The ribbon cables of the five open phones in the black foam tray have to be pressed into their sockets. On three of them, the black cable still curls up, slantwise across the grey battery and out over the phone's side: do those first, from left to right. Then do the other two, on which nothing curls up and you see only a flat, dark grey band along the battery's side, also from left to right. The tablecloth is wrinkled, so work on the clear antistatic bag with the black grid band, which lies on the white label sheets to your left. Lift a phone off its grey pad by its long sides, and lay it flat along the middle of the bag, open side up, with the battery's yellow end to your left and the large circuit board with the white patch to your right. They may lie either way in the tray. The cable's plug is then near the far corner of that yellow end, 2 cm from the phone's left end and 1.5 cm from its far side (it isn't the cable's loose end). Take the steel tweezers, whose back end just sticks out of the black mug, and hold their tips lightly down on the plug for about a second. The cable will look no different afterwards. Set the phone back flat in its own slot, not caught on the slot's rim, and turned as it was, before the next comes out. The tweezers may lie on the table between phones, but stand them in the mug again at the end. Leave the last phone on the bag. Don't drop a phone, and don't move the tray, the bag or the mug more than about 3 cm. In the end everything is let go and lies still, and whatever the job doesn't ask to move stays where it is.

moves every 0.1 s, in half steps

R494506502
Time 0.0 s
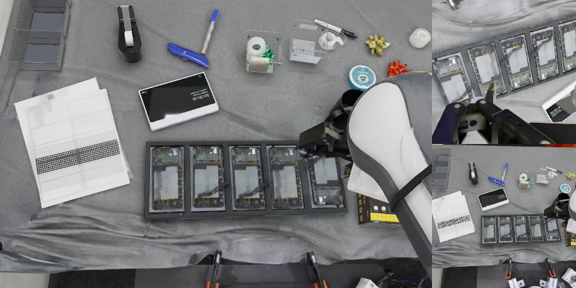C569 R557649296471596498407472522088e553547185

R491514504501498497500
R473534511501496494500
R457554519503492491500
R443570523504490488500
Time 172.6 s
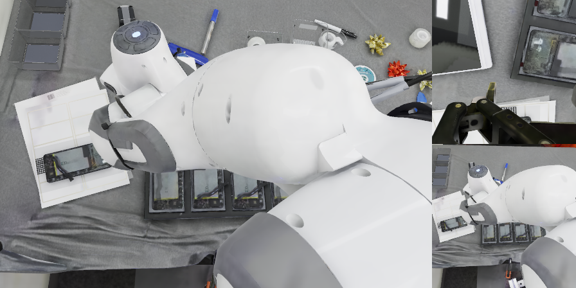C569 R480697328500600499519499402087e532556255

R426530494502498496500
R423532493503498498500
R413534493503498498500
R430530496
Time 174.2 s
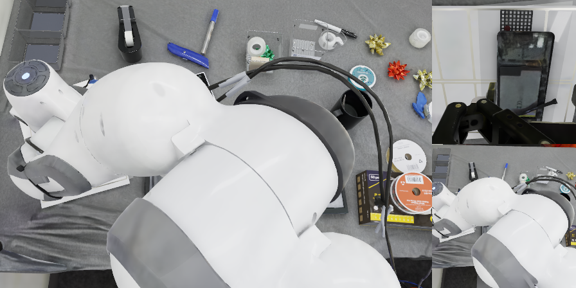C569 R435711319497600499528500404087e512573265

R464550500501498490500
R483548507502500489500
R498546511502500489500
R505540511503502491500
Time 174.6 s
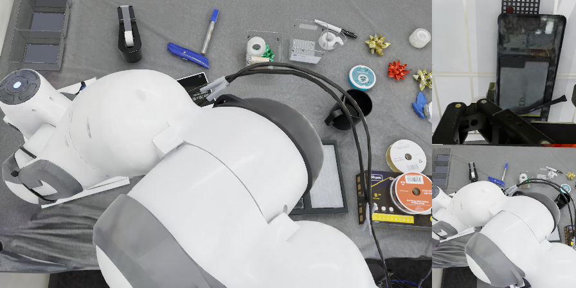C569 R430718318497600498530499404087e508579267

R504534509503502491500
R503530508504502492500
R500528507504500492500
R500526507506500494500
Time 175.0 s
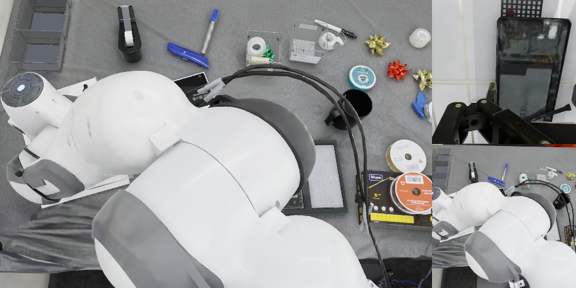C569 R431721318498600497529498404087e507581268

R498526508506500494500
R498522508506502494500
R497516509507502496500
R497512509507502496500
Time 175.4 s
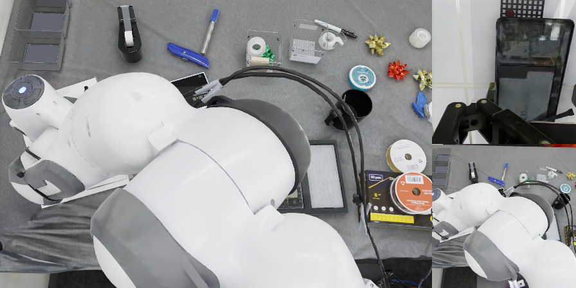C569 R431723318499600497530498405087e506582269

R498510508507502496500
R498508508507500496500
R498508508507500496500
R497508507
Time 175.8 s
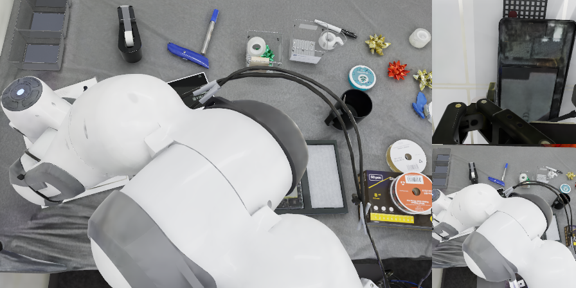C569 R431724319500600499530499405087e506583268

R498506504
R499504503
hold
hold
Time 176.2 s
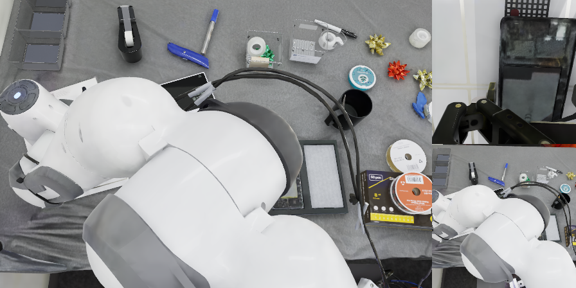C569 R430724319501600500530500404087e505583268

hold
hold
hold
hold
R502500499498500501460
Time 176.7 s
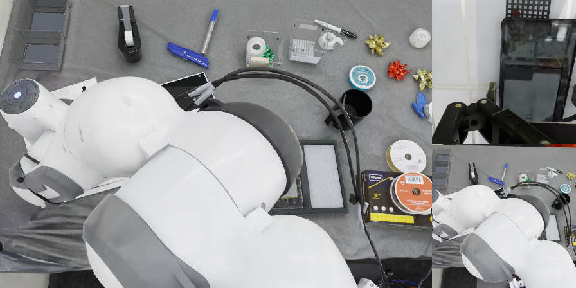C569 R431724319501600500529500404085e505583268

R502500499498500501460
R502500499498500501460
R502500499497500499460
R502500499497500499460
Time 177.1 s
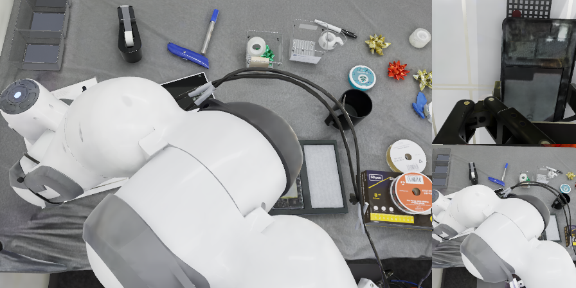C569 R431724319501600500529500404076e505583268

R502500499497500499460
hold
hold
hold
hold
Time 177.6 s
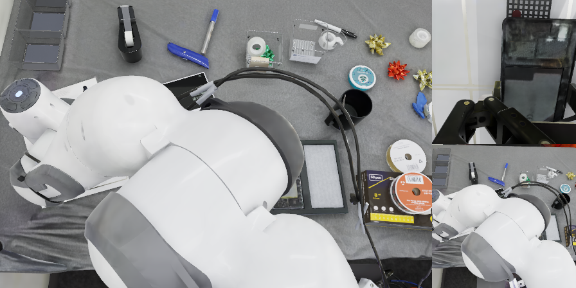C569 R431724319500600500529500404076e505583268

R501496497
R501492497
R501466497499504498490
R501440497500508500490
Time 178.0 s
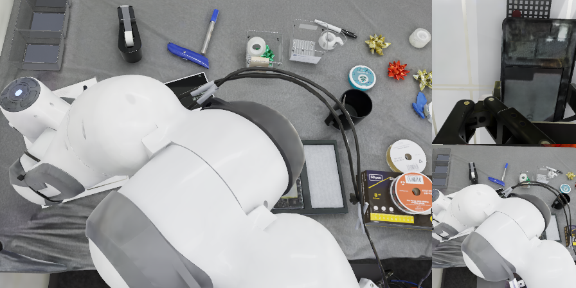C569 R431724319501600500529499404076e505583268

R509416496500518500490
R523396494500528500490
R554410488501534497490
R583430481501536497490
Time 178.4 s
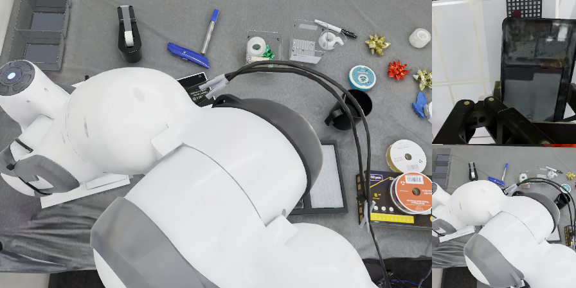C569 R432714322499600499517500402076e508577266

R608456474499536496490
R619472473501536497490
R619480476502536499490
R615480478503534501490
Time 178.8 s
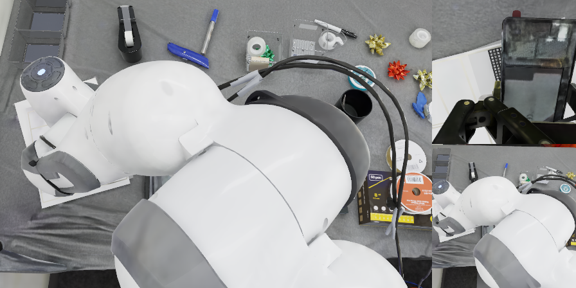C569 R445712320502600497503497400076e514571264

R611478479504534502490
R608476478506534501490
R608476478507536503490
R608476478507536503490
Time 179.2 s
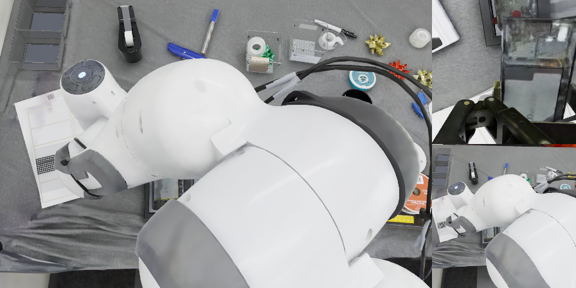C569 R460712319502600497488497401076e519566262

R606476479507536503490
R608476481506536501490
R608476481506536501490
R605476481507534503490
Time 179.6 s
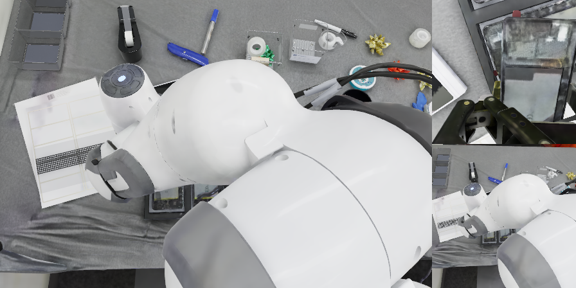C569 R477712318502600496471497404076e525561259

R603476482507534503490
R605476481507536503490
R603476482507536503490
R603476482507536503490
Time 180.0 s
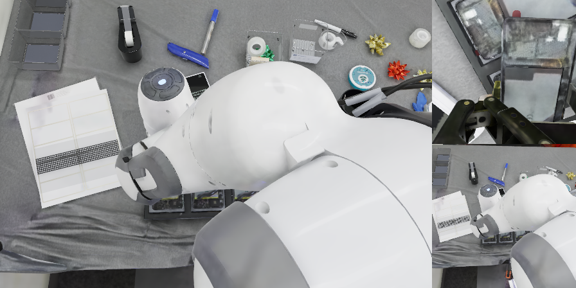C569 R492712317501600496457497410076e530558256

R603478482507536503490
R602478483506536501490
R602478483506536501490
R602478483507536500490
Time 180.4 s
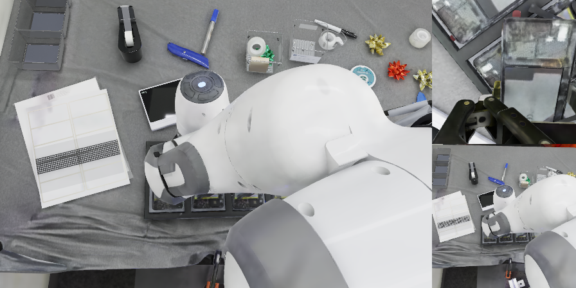C569 R507711316501600496443497418076e535555254

R600478484508536502490
R600478484508536502490
R600480484508536502490
R598480485507534500490
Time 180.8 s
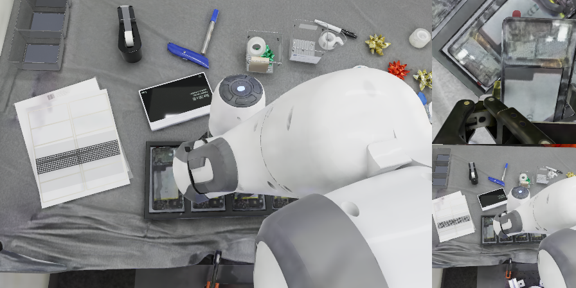C569 R522711316501600496431498428076e539554253

R598480485506534501490
R598480485506536501490
R597480486508536502490
R598480485508534502490
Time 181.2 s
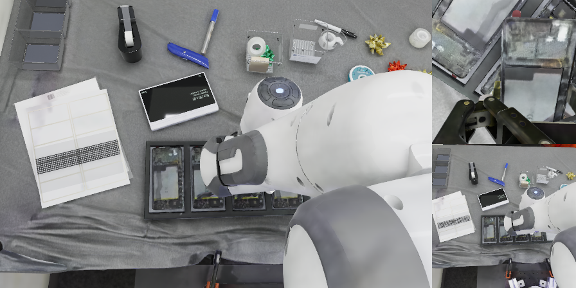C569 R537711315501600496420498440076e544553252

R598480485507534500490
R597482483507532500490
R598482485507532500490
R597482486507532500490
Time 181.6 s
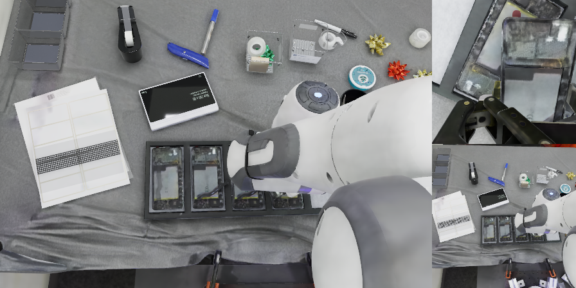C569 R552711314500600496411498455076e548552251

R597482486507530500490
R598482488507530500490
R598482488507530500490
R596482489507530500490
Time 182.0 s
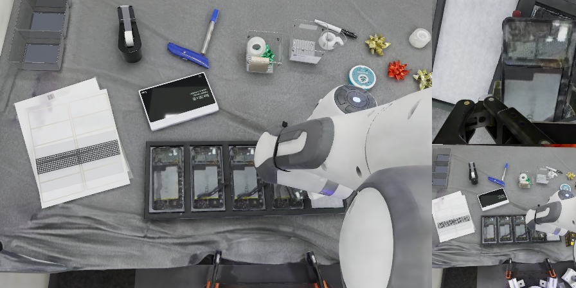C569 R564711313500600496406498467076e552552251

R597484491507530500490
R595486494506530498490
R587488497506528498490
R569490499506522498490
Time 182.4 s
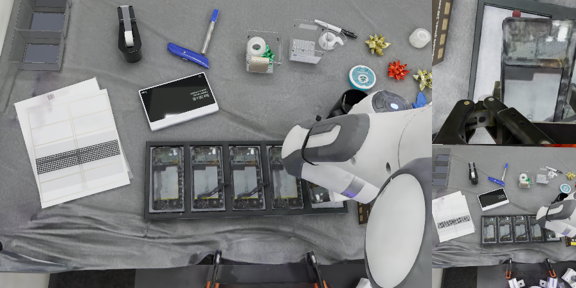C569 R579710311500600497402499482076e556552250

R549506501504520499490
R532520501503518501490
R523528502502516499490
R519530504503512498490
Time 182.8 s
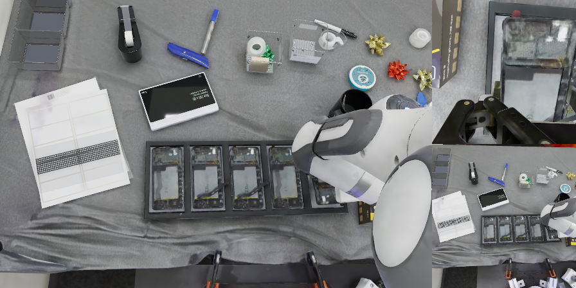C569 R585712310499600497400498492076e558554252

R519526507505510497490
R514522507505508497490
R512520507505506497490
R510518508506504498490
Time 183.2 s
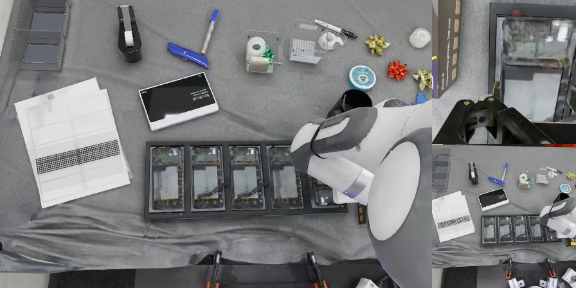C569 R586716310499600497400499494076e559556256

R507516507506504498490
R509510506506502498490
R511504505
R511500505
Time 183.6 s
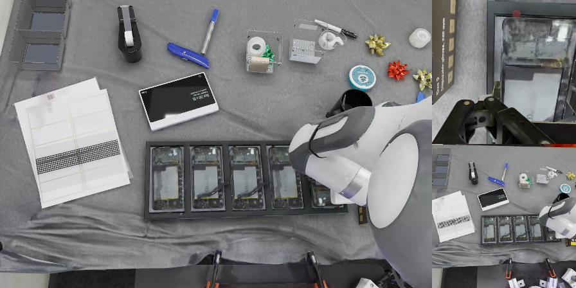C569 R585719310498600497400498495076e560558258

R509496506505502497490
R509494506505502497490
R507494503
R504496499
